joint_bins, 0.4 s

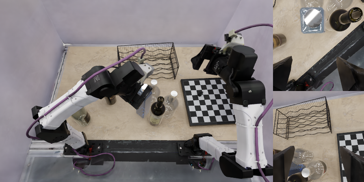R joints 5 60 91 -53 -2 16, 279 -259 410, 91 14 -38, 3 -96 -28, 88. L joints -65 88 113 -81 -12 -19, 159 30 331, 42 -40 -81, -68 -73 1, 83. Camera -161 16 949, 48 0 -88, 0 -100 0

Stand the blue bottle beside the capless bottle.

128 128 128 128 128 128 255 129 129 129 127 130 129 242
